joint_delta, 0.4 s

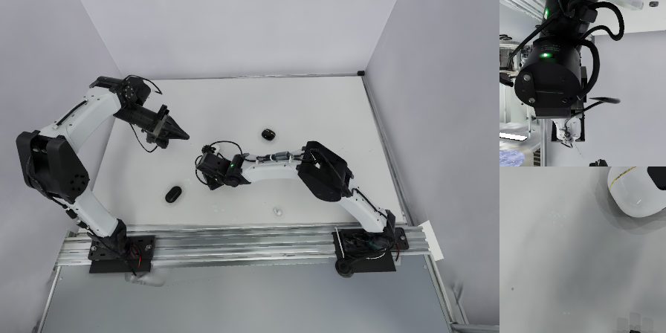R joints 69 137 102 -24 19 34, 252 114 28, 47 35 -81, 51 -86 -8, 55. L joints -14 99 86 -80 68 -86, 257 173 262, -26 -88 -39, 96 -29 1, 0. Camera -197 -12 876, 49 0 -87, -3 -100 -2

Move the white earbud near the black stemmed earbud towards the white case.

R454438478365475587492 L500500500500500500501
